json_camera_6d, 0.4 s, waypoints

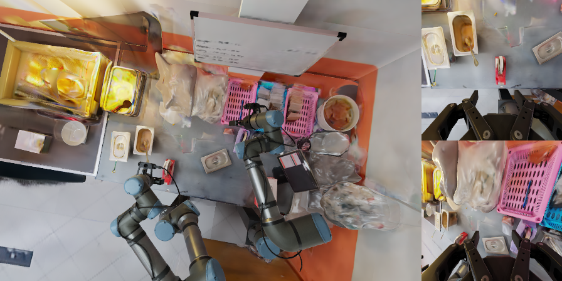R 139 -91 1211, -46 0 89, 89 -4 46, 77. L -316 204 1188, 0 6 100, 99 16 -1, 87. Camera 1449, 0 -6 -100
{"right": {"position": [0.139, -0.091, 1.211], "rotation": [-0.030, -0.999, -0.019, 0.889, -0.036, 0.456], "gripper": 0.077}, "left": {"position": [-0.316, 0.204, 1.188], "rotation": [0.163, -0.985, 0.054, 0.987, 0.162, -0.013], "gripper": 0.087}}

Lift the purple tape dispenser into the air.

{"right": {"position": [0.198, -0.065, 1.297], "rotation": [0.190, -0.944, 0.269, 0.953, 0.243, 0.182], "gripper": 0.077}, "left": {"position": [-0.316, 0.204, 1.188], "rotation": [0.162, -0.985, 0.055, 0.987, 0.162, -0.014], "gripper": 0.087}}
